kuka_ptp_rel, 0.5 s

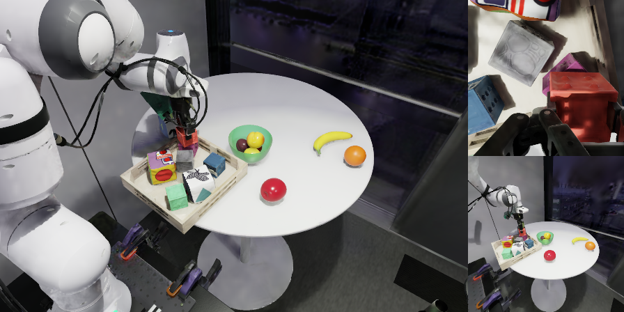R joints 6 11 13 -128 -4 140 43, 514 176 100, 0 1 -100, 35 94 1, 45. Camera -33 -419 773, 58 41 -70, 58 -81 0

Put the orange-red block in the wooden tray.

PTP_REL {A1 -0.14, A2 -2.80, A3 0.32, A4 0.79, A5 1.13, A6 -3.20, A7 -0.56}
GRIP(66.9)
